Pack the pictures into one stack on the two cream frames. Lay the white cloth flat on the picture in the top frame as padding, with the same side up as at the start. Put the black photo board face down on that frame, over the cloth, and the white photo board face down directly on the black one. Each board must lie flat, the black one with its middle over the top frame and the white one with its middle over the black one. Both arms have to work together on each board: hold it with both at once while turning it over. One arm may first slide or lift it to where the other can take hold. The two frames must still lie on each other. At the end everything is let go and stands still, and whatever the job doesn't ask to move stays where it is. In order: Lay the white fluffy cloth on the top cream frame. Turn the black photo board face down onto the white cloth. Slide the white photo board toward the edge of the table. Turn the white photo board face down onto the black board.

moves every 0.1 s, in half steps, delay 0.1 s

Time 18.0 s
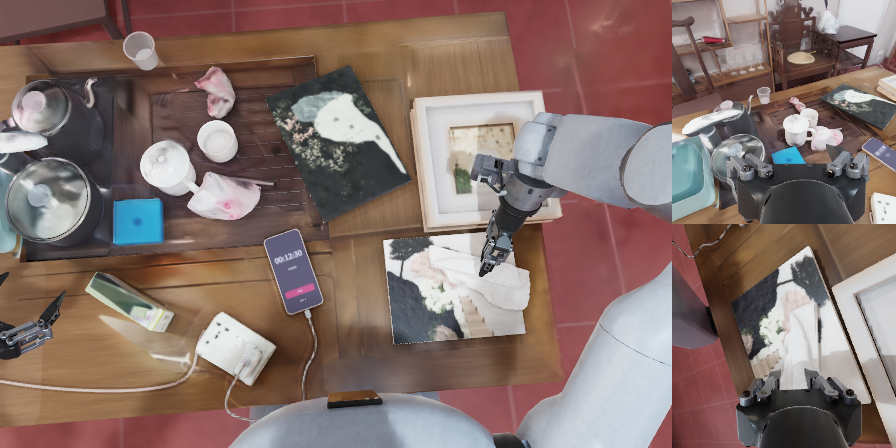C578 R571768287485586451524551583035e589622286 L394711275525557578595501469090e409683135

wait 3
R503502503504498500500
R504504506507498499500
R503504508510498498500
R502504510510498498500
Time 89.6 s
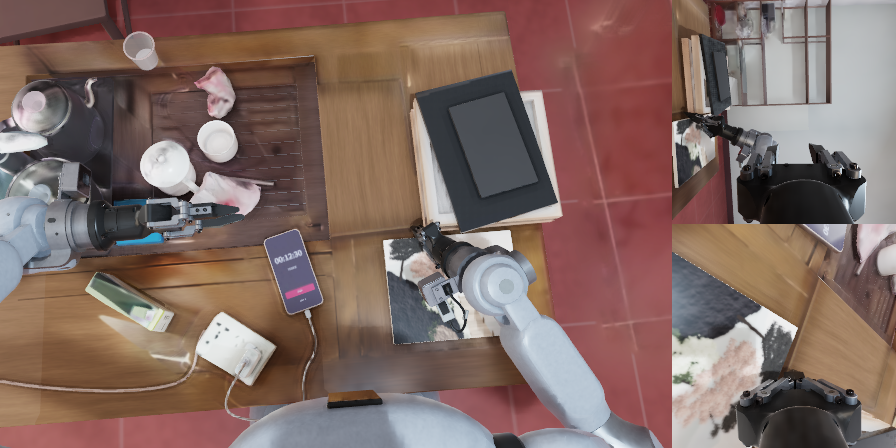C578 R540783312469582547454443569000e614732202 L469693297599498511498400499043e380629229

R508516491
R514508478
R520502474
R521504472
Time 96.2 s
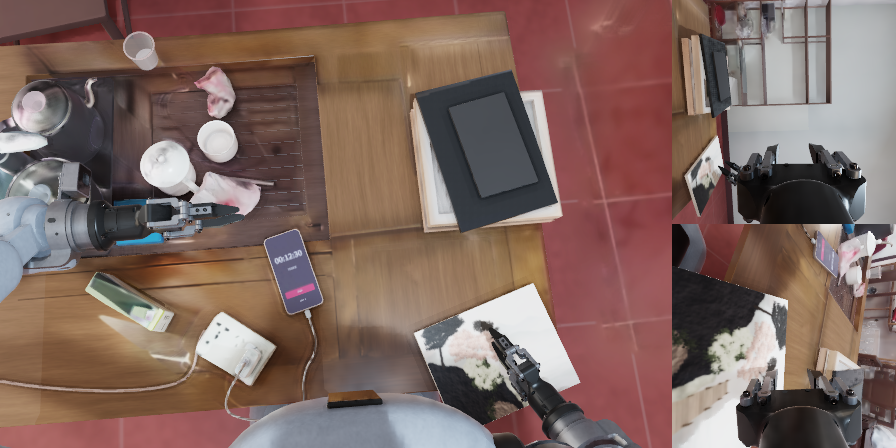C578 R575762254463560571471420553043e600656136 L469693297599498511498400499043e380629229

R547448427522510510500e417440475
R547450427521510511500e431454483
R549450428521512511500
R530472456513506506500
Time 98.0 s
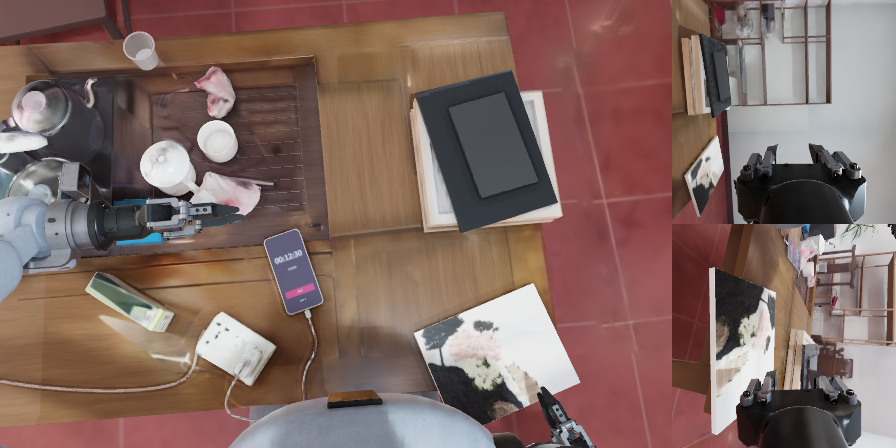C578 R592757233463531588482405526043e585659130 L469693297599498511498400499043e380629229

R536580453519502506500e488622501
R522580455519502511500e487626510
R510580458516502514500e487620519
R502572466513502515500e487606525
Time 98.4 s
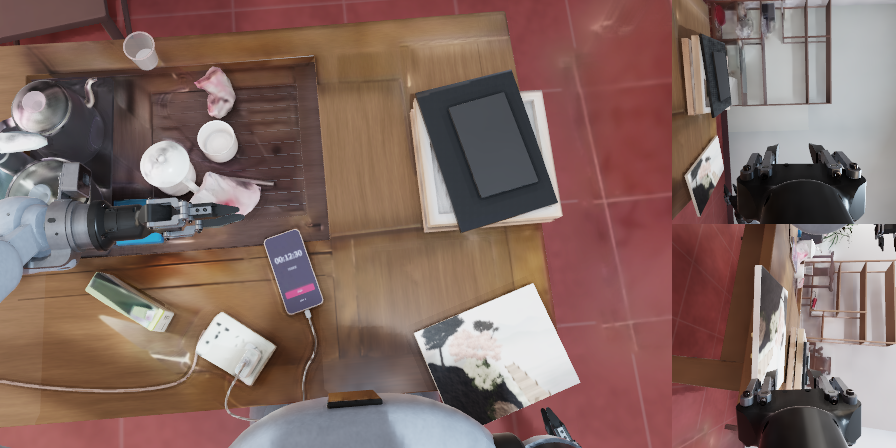C578 R596771225461515591488401512043e583682131 L469693297599498511498400499043e380629229

R495560476511502514500e489590526
R494546484508502512500e490568522
R494530489505502509500e494542515
R498514495e497516507
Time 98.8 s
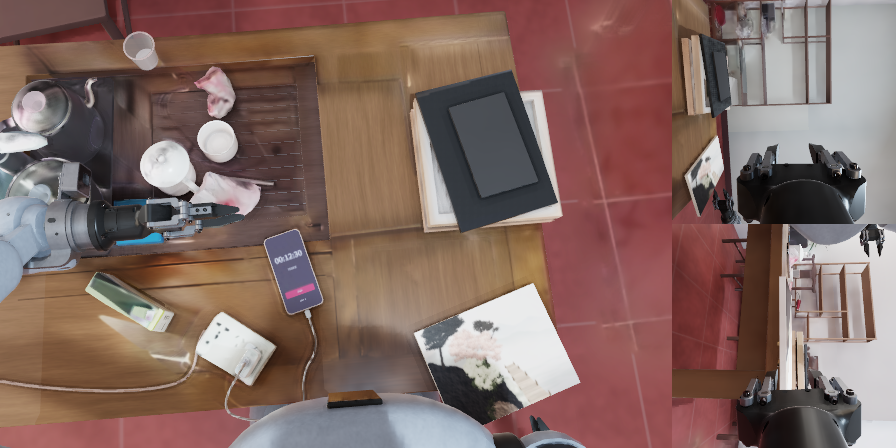C578 R594780221460506591496400505043e582696135 L469693297599498511498400499043e380629229

R499506497
hold
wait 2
R496504509
R492508518502502501500
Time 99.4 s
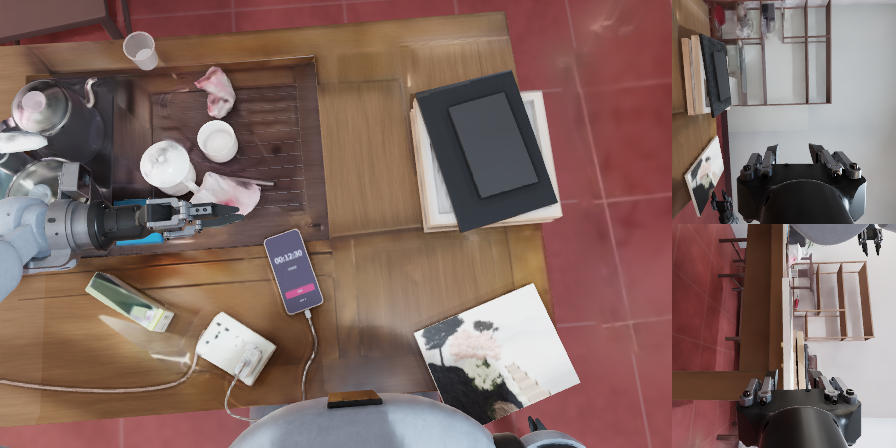C578 R594781221460506592497400505043e583698136 L469693297599498511498400499043e380629229

R490506524505500502500e528504510
R490504524e541498511
R490506513
R491502511
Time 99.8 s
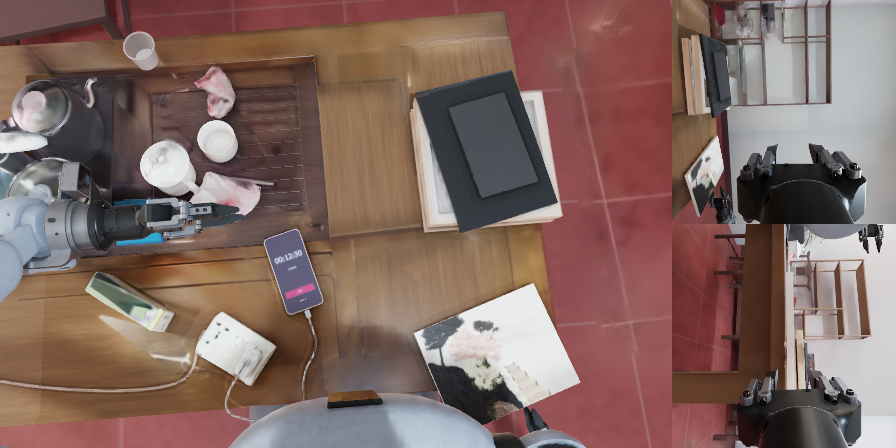C578 R592782226461503592498400503043e586698138 L469693297599498511498400499043e380629229

R494500515502500501500e529494508
R493498516e535492509
R488502512
R491500511
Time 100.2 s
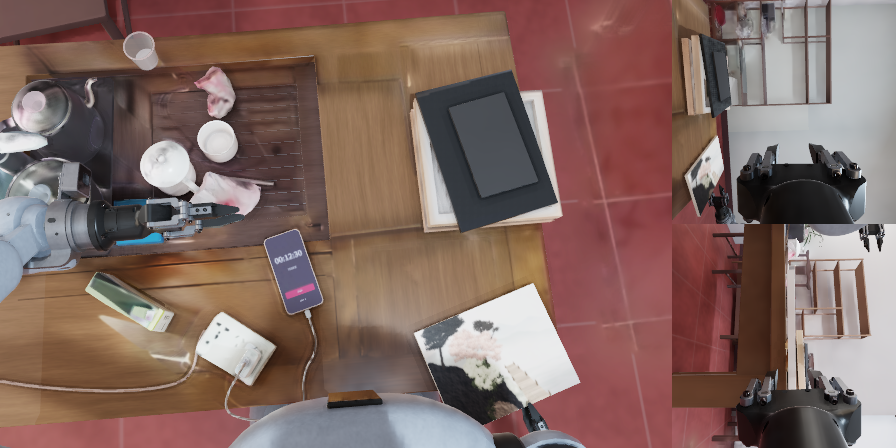C578 R591782228461503592498400502043e590697138 L469693297599498511498400499043e380629229

R494498513
R495498511e524494506
R495498511e529492508
R492498508
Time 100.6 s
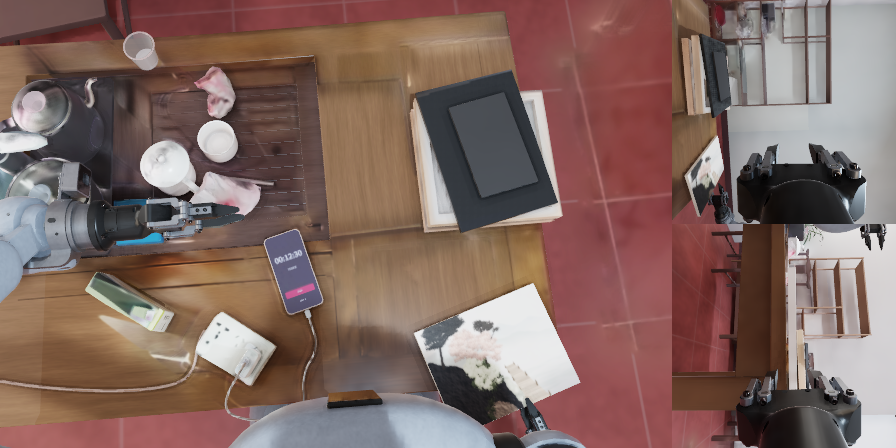C578 R590782230461503592498400502043e592697139 L469693297599498511498400499043e380629229

R492498508
R496498509
R496498509
R495498511e516498507
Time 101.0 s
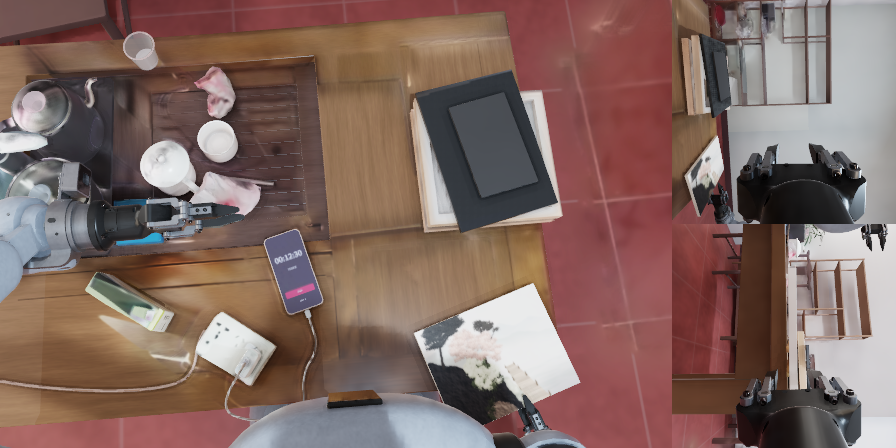C578 R589783232461503592498400502043e594696140 L469693297599498511498400499043e380629229

R494498513e518498508
R493498510
R494498508
R497498507
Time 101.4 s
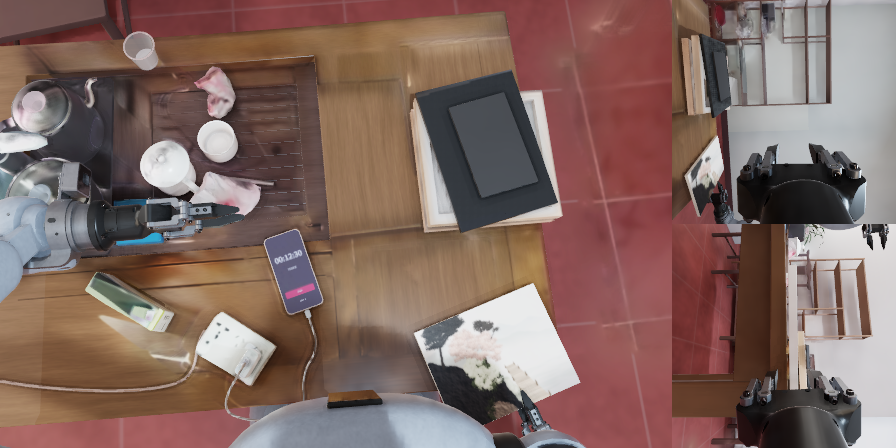C578 R589783234461503592498400502043e595696140 L469693297599498511498400499043e380629229

R498496505502500501460
R498498504502500501460
R499498502500500500468
R500498500500500500487
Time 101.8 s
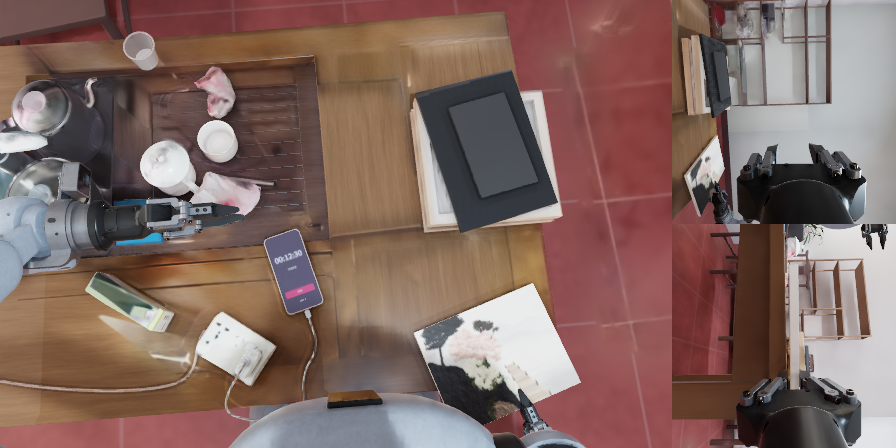C578 R588782234461502592498400501015e595697140 L469693297599498511498400499043e380629229

R500500500500498500486
R500500500500498500486
hold
hold
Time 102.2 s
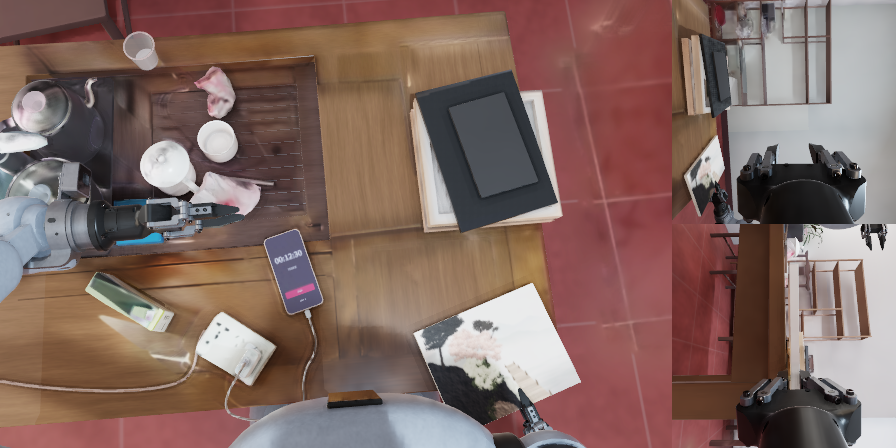C578 R588782234460502592498400501015e596695140 L469693297599498511498400499043e380629229

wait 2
R504478515
R509456530500498500490
R508428552502490501490
R504412565504484500490
R498404574506478501490
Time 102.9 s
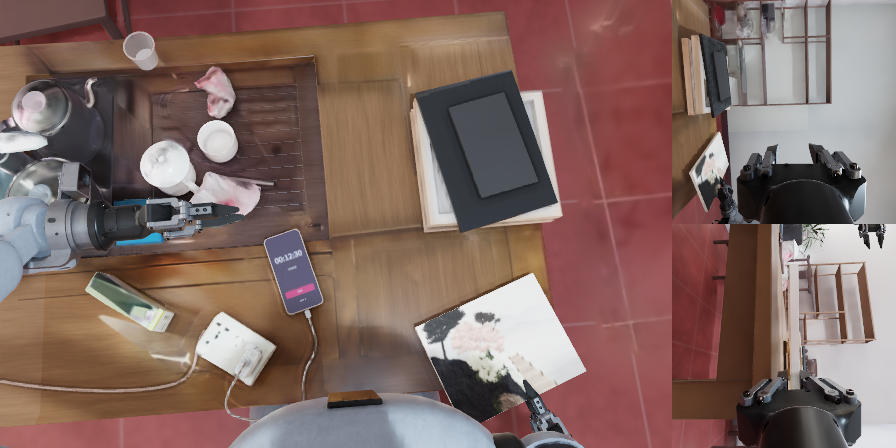C578 R590773242454505589498400504015e601689140 L469693297599498511498400499043e380629229

R494402574505474502490
R480402574506472501490
R469406571506472501490
R448412564505470502490e577454549
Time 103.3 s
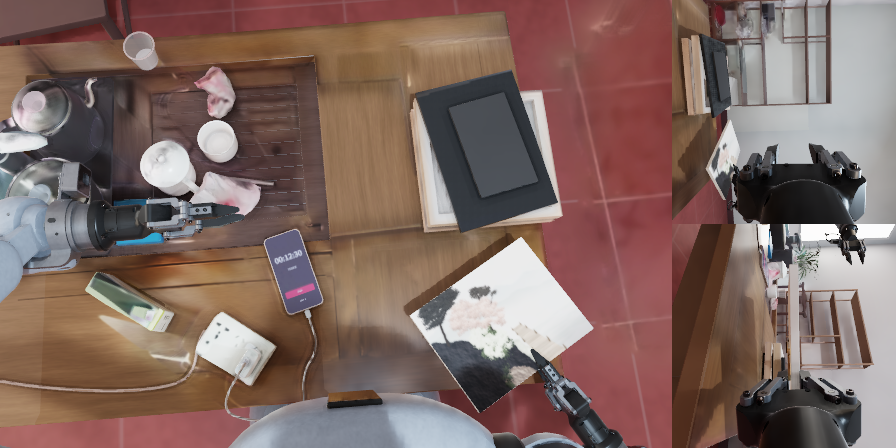C578 R586757255438504578497400503015e614681146 L469693297599498511498400499043e380629229

R434416561504470502490e583452560
R421422555503468503490
R421420555505470504490
R422418558505470502490e568466578
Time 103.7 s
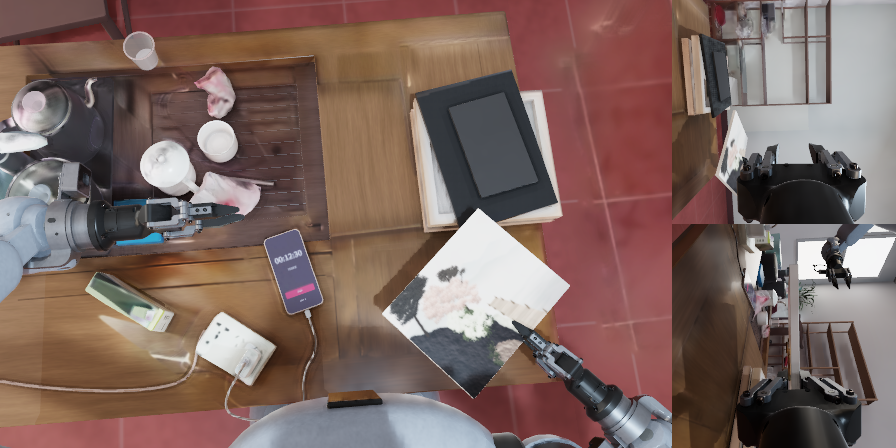C578 R573744266423505563496400503015e627673158 L469693297599498511498400499043e380629229

R422416558505470504490e576460596
R418422552503468503490
R421422551503470503490
R422418553505470504490e551476608
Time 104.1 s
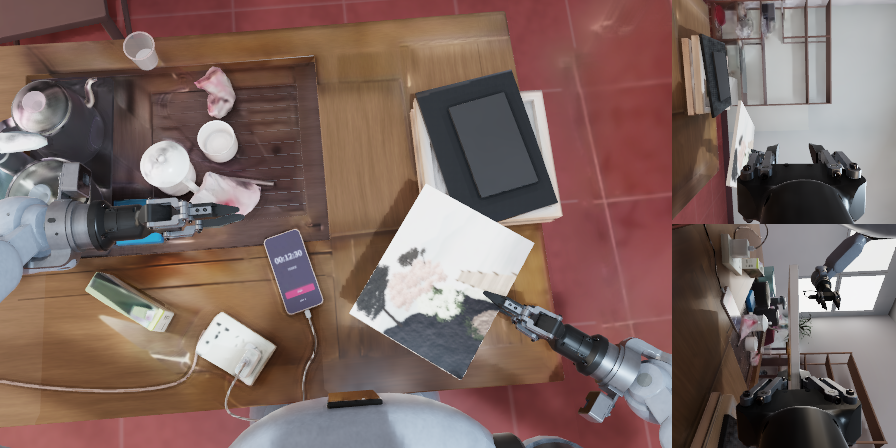C578 R558731277411504546496400502015e639669176 L469693297599498511498400499043e380629229

R421416555505470504490e550470625
R421424551502468501490
R422422549503470503490
R423420551505470504490
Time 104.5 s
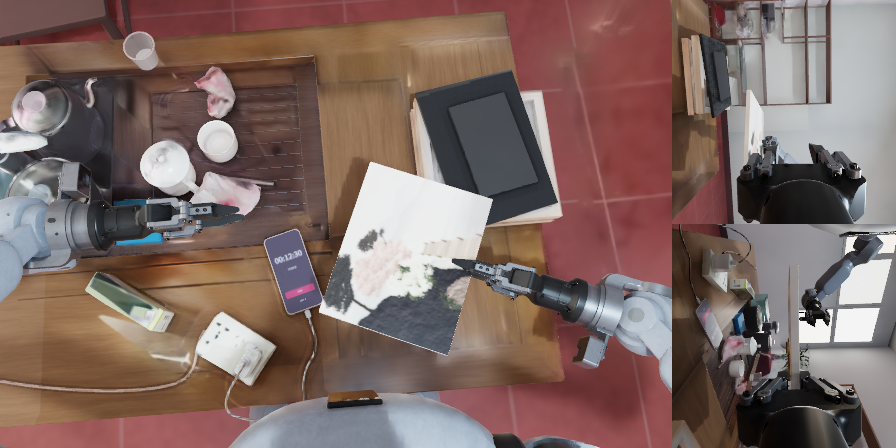C578 R542717288403504526497400501015e647665200 L469693297599498511498400499043e380629229

R425422552503470503490
R428424556504470502490
R428424556504470502490
R429426556502470501490
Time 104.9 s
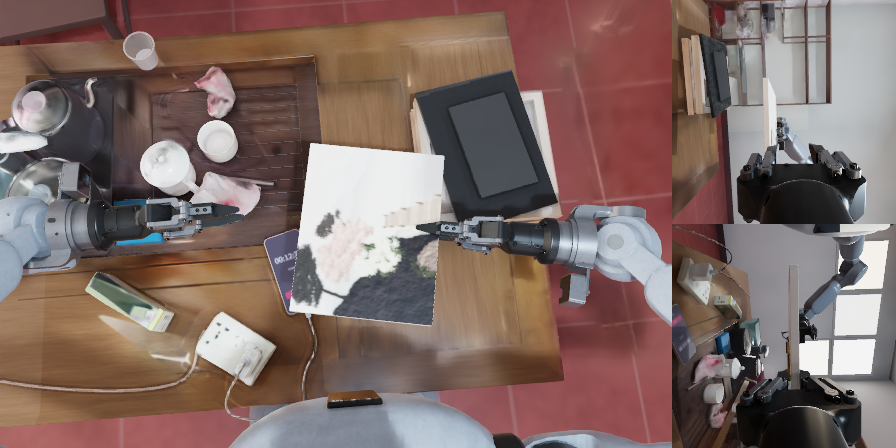C578 R526704298400503504497400500015e646658228 L469693297599498511498400499043e380629229

R429426556501472503490
R460452537502484501490
R491482516
R504496506
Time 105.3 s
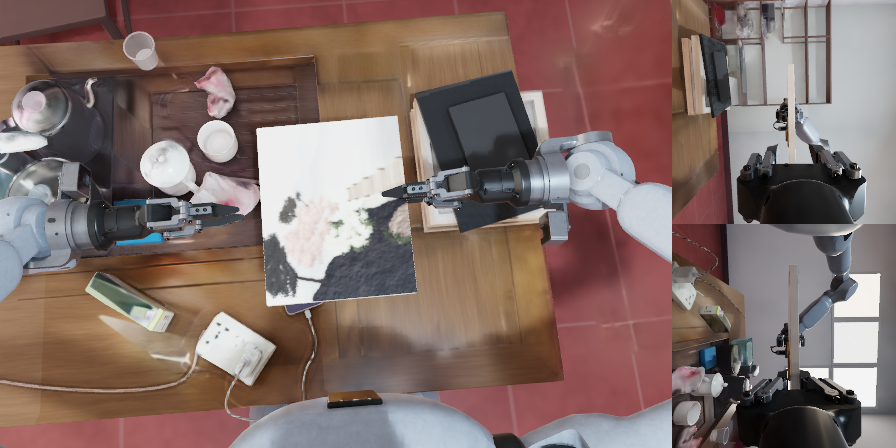C578 R518696305401504491496400499015e640647249 L469693297599498511498400499043e380629229

R501488503
R499486502
R498486504
R499490502
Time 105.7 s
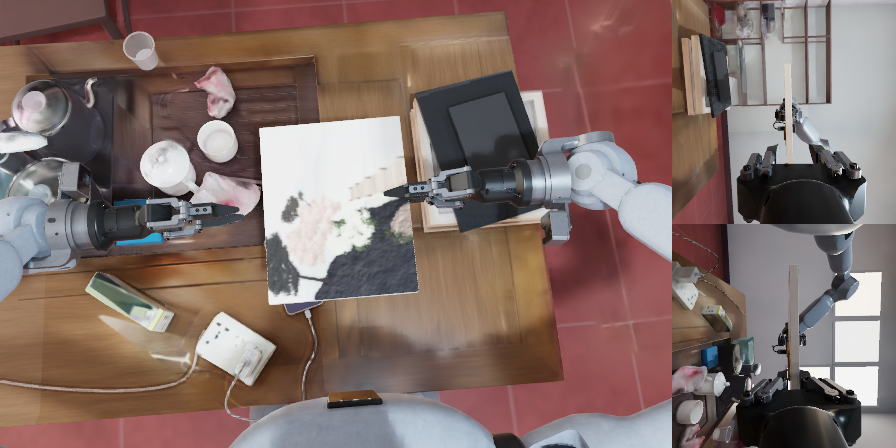C578 R518695305400503491497400499015e640646249 L469693297599498511498400499043e380629229

R500494500
R500496500
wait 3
L513500501
L523500502
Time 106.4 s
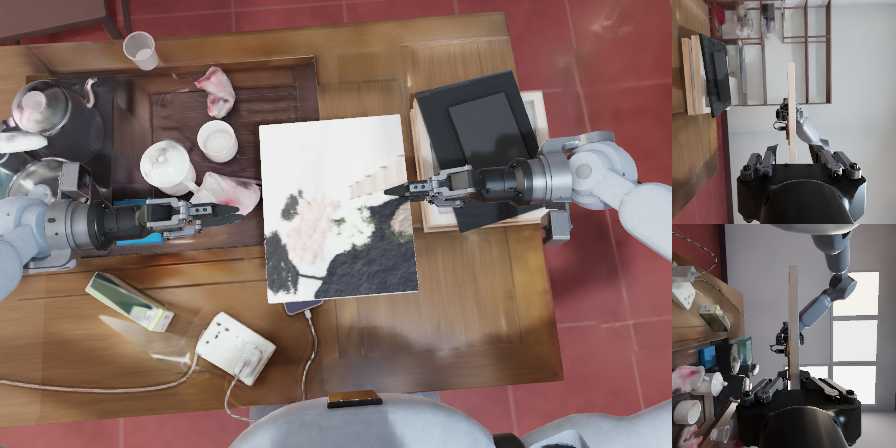C578 R518695305400503491497400499015e640646249 L469693298599498511498400499043e381628231

L529500499499502502500e525470533
L526500500e530466537
L519504497
L516504498
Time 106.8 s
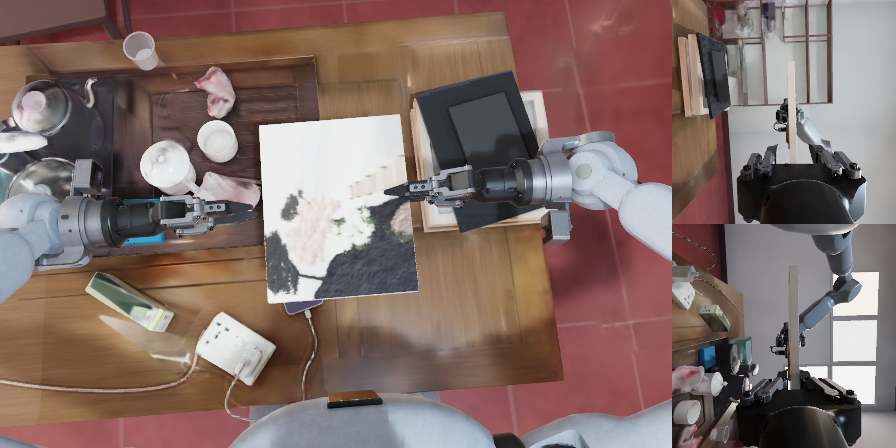C578 R518695305400503491497400499015e640646249 L474692298599499511499400499043e384625235

L517502501
L520500500e519484521
L518500499e519482521
L514504497
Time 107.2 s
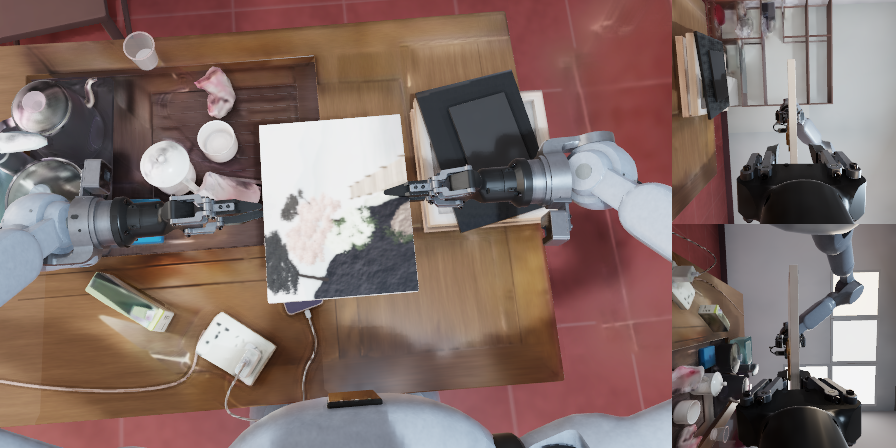C578 R518695305400503491497400499015e640646249 L477692298599499511499400499043e386623237

L512502499
L512502499
L512500499
L511500500
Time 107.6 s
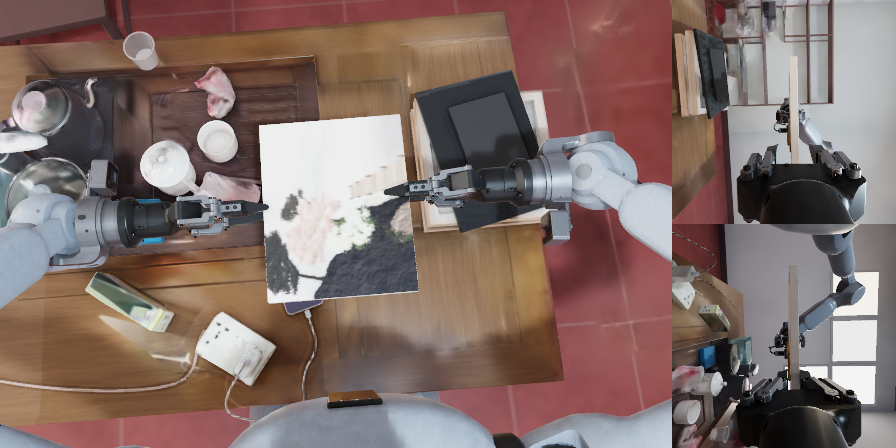C578 R518695305400503491497400499015e640646249 L479693298599499511499400500043e388622239

L513500501e511490514
L513500501e513490515
L510502498
L509502500
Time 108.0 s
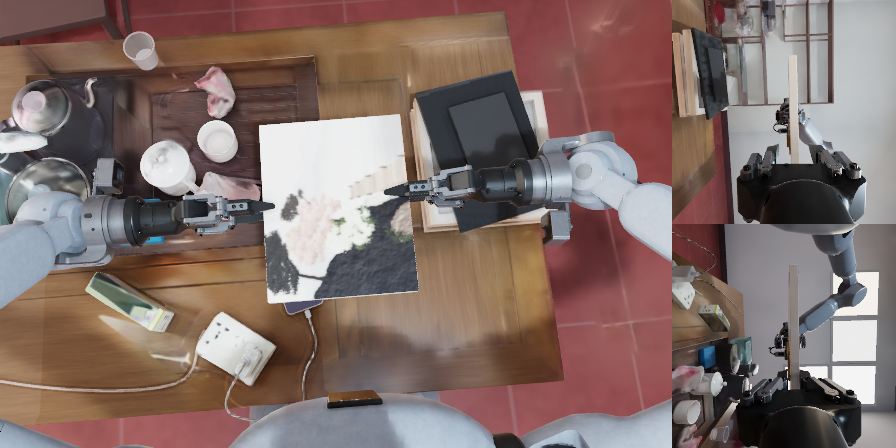C578 R518695305400503491497400499015e640646249 L481693299599499511499400499043e389621241

L511502500
L512500499
L512500499
L511500500
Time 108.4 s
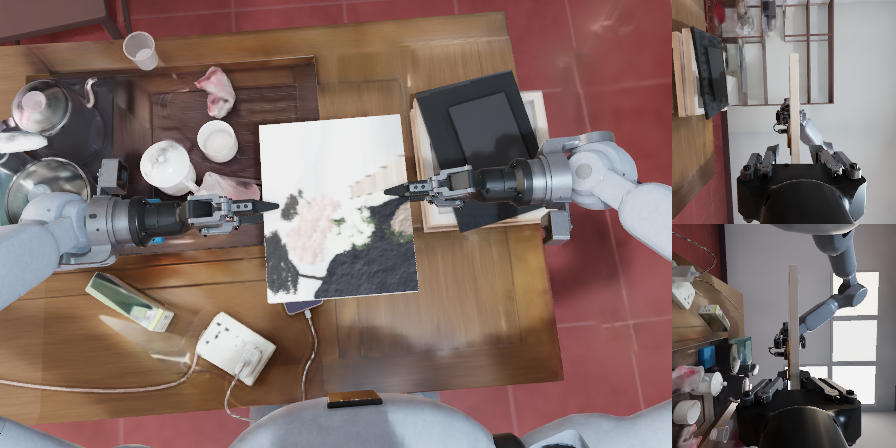C578 R518695305400503491497400499015e640646249 L483693299599499511499400500043e389621242

L509500500
L505500498500500500460
L504500500500500500460
L502500501500500500468
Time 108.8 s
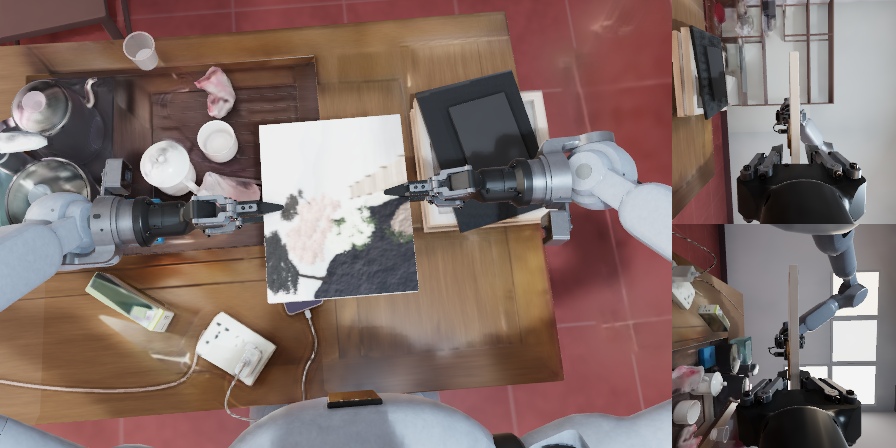C578 R518695305400503491497400499015e640646249 L484693299599499511499400500012e390621242

L502500501500500500488
L501502498500500500490
L501502498500500500490
L500502500499502502490
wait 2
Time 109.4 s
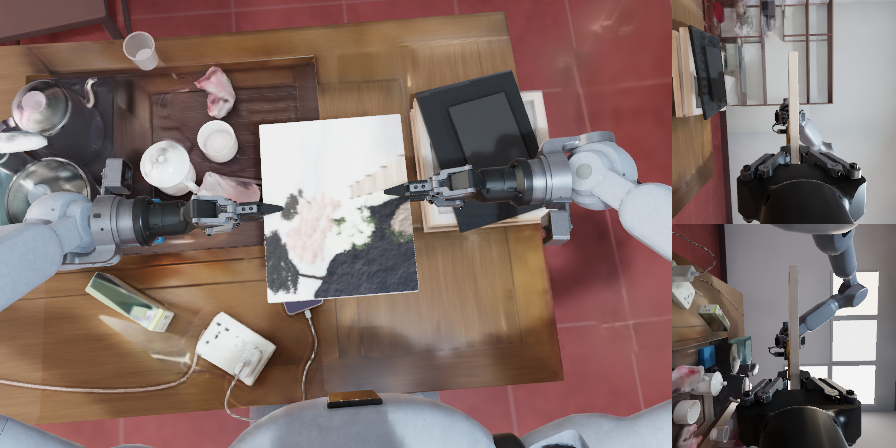C578 R518695305400503491497400499015e640646249 L484692299599499510499400500011e390621242

hold
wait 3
R500492500508500501490 L501494498508500501490
R500482500516500503490 L501486498517500501490
R500468500529500504490 L500472500530500502490
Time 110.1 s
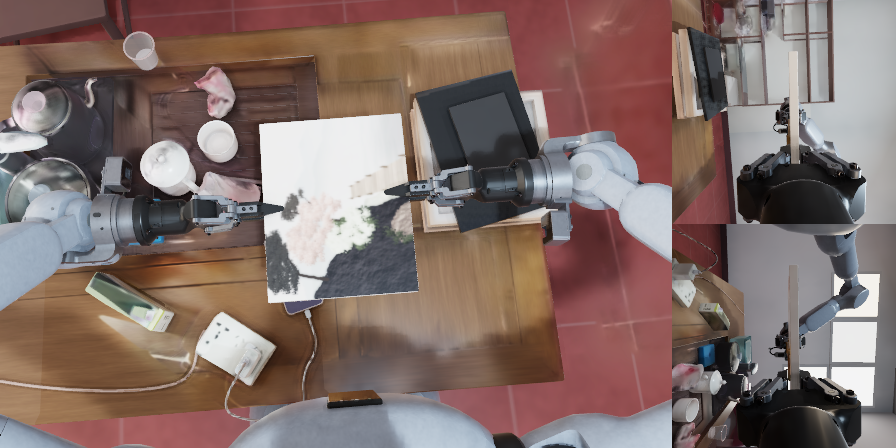C578 R518694305400503491498400494015e640646248 L484692299599499510500400494011e389620241

R500456500538500503490e504484482 L500462500536500503490
R499452502540502504490e504480482 L501456503539500502490
R497454501538500503490 L499458502539500502490
R498454499538500503490 L500460500539498502490e472516450
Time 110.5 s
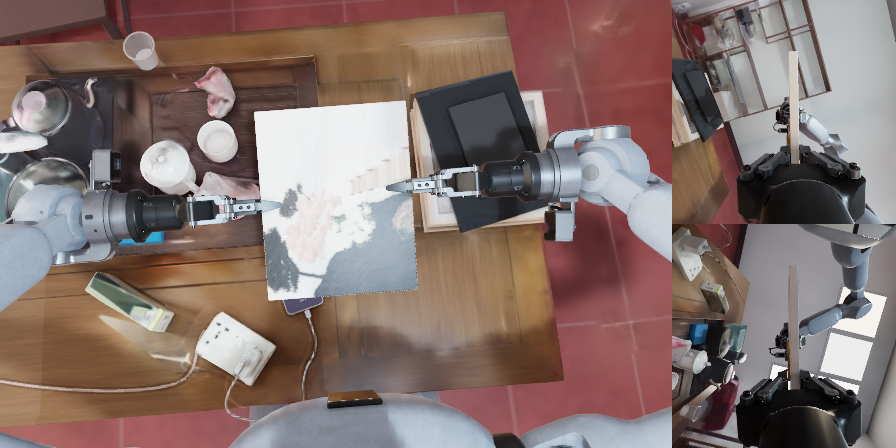C578 R518685305400503492500406467015e641645244 L484684298600499510502405468011e386620234

R501452498540500504490 L502458501540500502490e469520447
R501452498541500507490 L502454501540500502490
R500450500541500507490 L501454503540500502490
R498452499540500504490 L501454503539500500490
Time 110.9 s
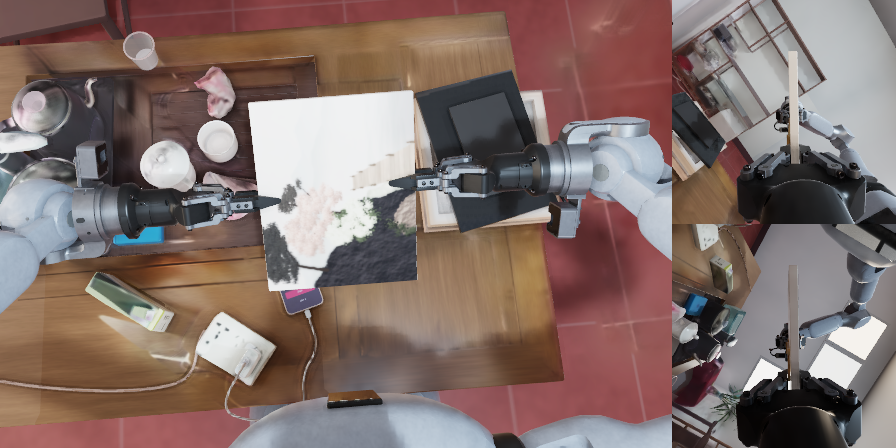C578 R518677305400503492502419442015e643646240 L484677298600500509505419442011e382622226

R499450497540500504490 L501454503539500500490
R499452497539500506490 L500454500539500502490e483518464
R499452497539500506490 L500454500539500502490e482520466
R499452497540500504490 L502454501539500500490
